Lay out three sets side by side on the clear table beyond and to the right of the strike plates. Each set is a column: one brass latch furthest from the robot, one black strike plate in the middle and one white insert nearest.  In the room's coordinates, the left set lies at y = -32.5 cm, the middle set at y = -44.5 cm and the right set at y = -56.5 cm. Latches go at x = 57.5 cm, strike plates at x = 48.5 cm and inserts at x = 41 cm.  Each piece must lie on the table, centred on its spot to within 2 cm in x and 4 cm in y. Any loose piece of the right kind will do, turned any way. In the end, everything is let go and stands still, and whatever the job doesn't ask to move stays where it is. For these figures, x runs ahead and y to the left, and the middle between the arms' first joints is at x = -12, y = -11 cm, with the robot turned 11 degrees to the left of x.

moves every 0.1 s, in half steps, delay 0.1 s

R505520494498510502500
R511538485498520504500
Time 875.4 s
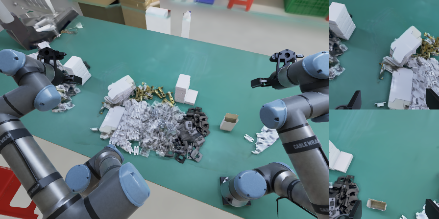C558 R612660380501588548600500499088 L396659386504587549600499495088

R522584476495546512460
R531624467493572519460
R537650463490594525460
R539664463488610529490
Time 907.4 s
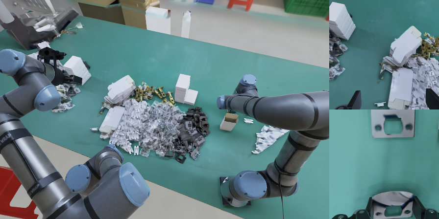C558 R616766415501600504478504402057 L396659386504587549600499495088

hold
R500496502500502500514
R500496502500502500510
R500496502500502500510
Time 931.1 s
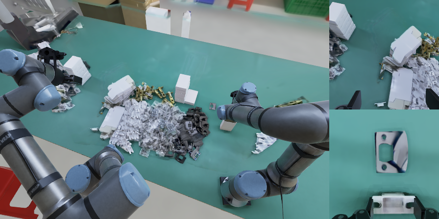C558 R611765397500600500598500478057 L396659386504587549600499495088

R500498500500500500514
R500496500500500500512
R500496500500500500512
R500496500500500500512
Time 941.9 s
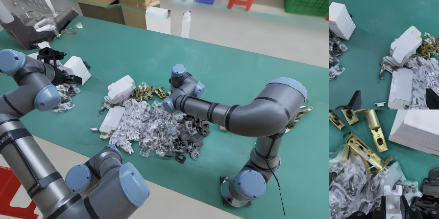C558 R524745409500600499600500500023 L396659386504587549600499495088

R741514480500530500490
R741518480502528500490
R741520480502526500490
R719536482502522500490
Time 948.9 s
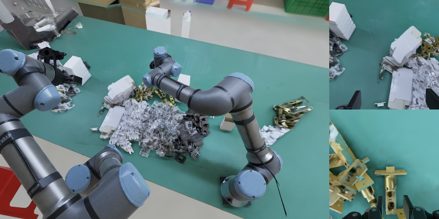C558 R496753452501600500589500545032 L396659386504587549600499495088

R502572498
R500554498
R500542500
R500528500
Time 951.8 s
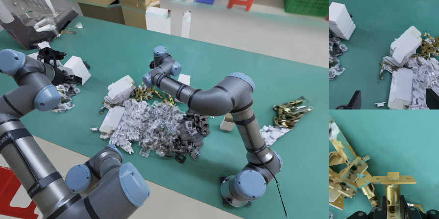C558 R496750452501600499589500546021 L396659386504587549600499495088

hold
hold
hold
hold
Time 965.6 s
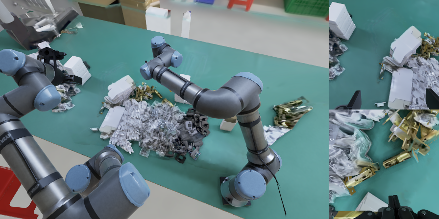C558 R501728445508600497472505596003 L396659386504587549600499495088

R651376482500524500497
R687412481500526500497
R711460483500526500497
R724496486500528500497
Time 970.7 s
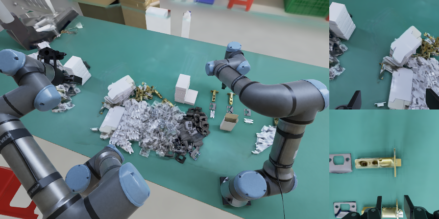C558 R600742447507600493527504596034 L396659386504587549600499495088

R296384485501524492500
R292388483501526492500
R290390483501526492500
R286398481501528492500
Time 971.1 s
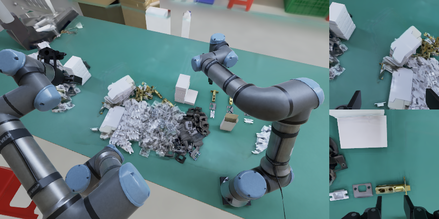C558 R576728445510599493536503593034 L396659386504587549600499495088

R284404482501528492500
R279422478499528492500
R275440476499530490500
R271468473499528490500
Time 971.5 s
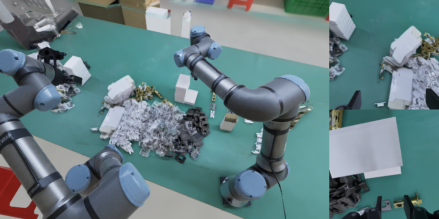C558 R550716443512599493547501588034 L396659386504587549600499495088

R269490469499528490500
R271524467499528492500
R274550464499526492500
R310590463499524492500
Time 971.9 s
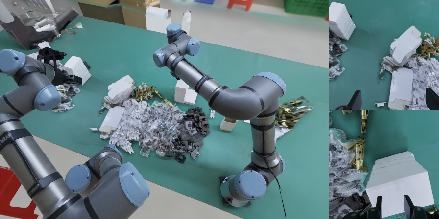C558 R525713441515599491556499583034 L396659386504587549600499495088

R342620463500522494500
R399656464500518494500
R445682466500518494500
R480672472500512496500
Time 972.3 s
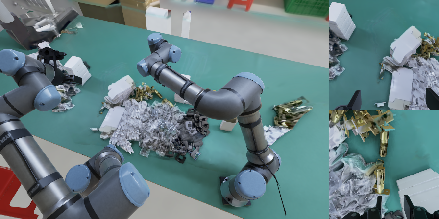C558 R502726436516598490565497576034 L396659386504587549600499495088

R502652478500510496500
R507608483500506498500
R507570489
R505540494
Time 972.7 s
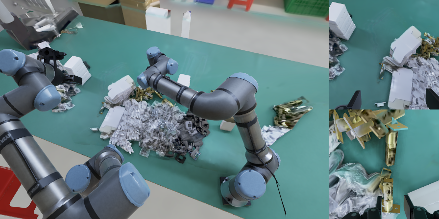C558 R501743433517598489568496573034 L396659386504587549600499495088

R504524496
R504514498
R502510498
R502504500
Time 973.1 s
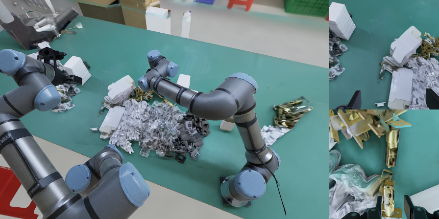C558 R501747433517598489568496573034 L396659386504587549600499495088

hold
hold
hold
hold
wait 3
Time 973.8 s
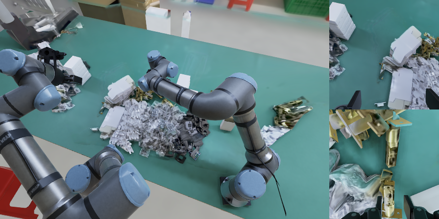C558 R501747433518598489568496573034 L396659386504587549600499495088

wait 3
R502520494500498500500
R503540490500496500500
R507566487498494500500
R511586485498492500500
R511582487498494500500
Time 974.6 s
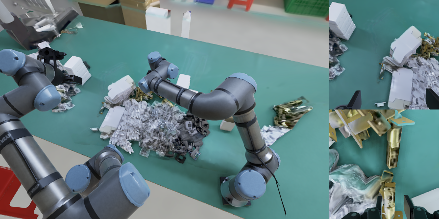C558 R502751432517598489568496574034 L396659386504587549600499495088

R511570489
R509554491
R507542491
R505528494
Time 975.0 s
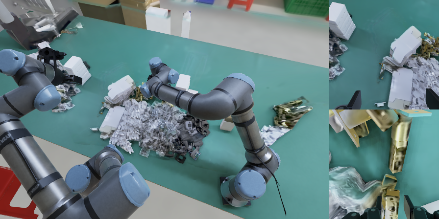C558 R503759431517598489566497575034 L396659386504587549600499495088

R504520496
R502512498
R502508498
R502506498
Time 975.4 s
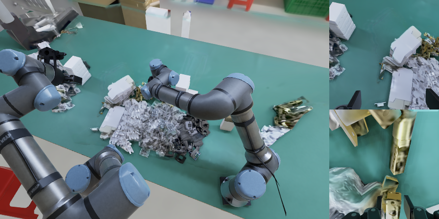C558 R503761431517598489566497575034 L396659386504587549600499495088

R502506498
R502504498
R502504498
hold
hold
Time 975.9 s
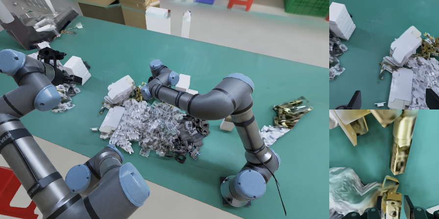C558 R503762430518598489566497575034 L396659386504587549600499495088

hold
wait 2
R498498500500500500466
R498500500500500500466
R498500502500500500466
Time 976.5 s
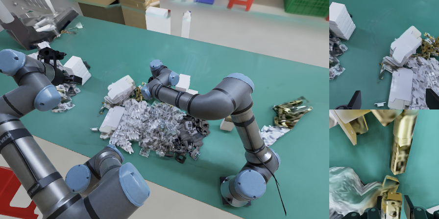C558 R503762430518598488566497575034 L396659386504587549600499495088

R498500502
R496482502500500500478
R492466505500500500479
R489438507500500500479
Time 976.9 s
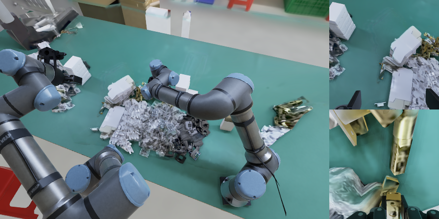C558 R503762430518598488566497575022 L396659386504587549600499495088

R485412509
R485408511
R485414509
R491438507
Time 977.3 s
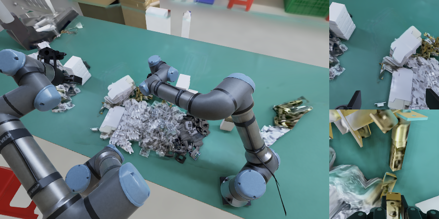C558 R502754431518598488566497575022 L396659386504587549600499495088

R492458505
R496474502
R498484502
R498490500
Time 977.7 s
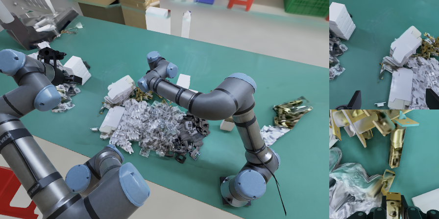C558 R501748432518598488566497575022 L396659386504587549600499495088

R498492500
R500494500
R500496500
hold
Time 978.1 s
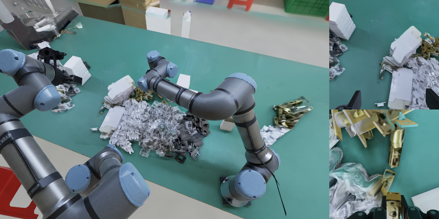C558 R501747432518598488566497575022 L396659386504587549600499495088

hold
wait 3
R496478502
R492454505500504500490
R485402511500510500490
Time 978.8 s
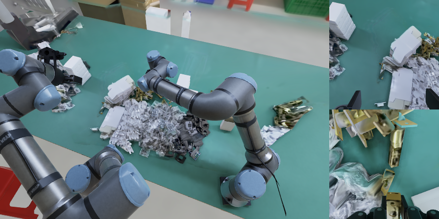C558 R501747432518598488566497575022 L396659386504587549600499495088

R477356516500514500490
R488326519500520500490
R499308518500524500490
R547326512500526500490
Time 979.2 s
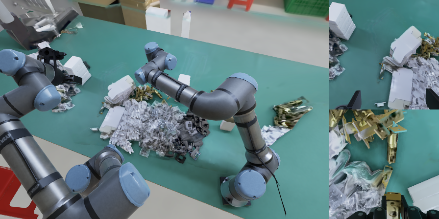C558 R498732434517598487570497572022 L396659386504587549600499495088

R589350505500528500490
R640392497500532500490
R678426492500534500490
R704460487500538500490
